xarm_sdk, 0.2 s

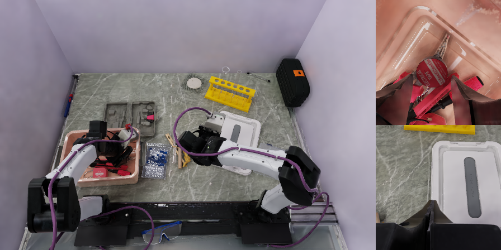R 283 -109 166, 87 -33 -36, -34 -94 2, 0. L 232 261 53, 34 -41 -85, -77 -64 0, 52. Camera -166 9 965, 52 -3 -86, -2 -100 2
right.set_servo_cartesian([282.9, -109.5, 166.1, 177.3, -68.9, -17.6])
right.set_gripper_position(0)
left.set_servo_cartesian([231.6, 260.7, 52.6, -179.9, -31.8, -50.4])
left.set_gripper_position(490)

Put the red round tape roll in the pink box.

right.set_servo_cartesian([282.9, -109.5, 166.0, 177.3, -68.9, -17.6])
left.set_servo_cartesian([230.8, 260.7, 53.0, -180.3, -31.5, -50.2])
left.set_gripper_position(500)
